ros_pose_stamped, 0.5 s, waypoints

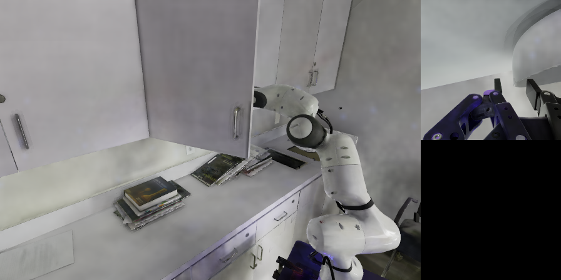R 804 -319 621, 79 -24 -57, 41 90 18, 36. Camera 46 676 859, 52 -77 -38, -83 -56 0
pose: {position: {x: 0.8044, y: -0.3188, z: 0.6209}, orientation: {x: 0.227, y: 0.857, z: -0.018, w: 0.463}}
gripper: {position: 0.0358}

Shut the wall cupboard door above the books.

pose: {position: {x: 0.6222, y: -0.2177, z: 0.6853}, orientation: {x: -0.043, y: 0.904, z: 0.098, w: 0.413}}
gripper: {position: 0.0360}
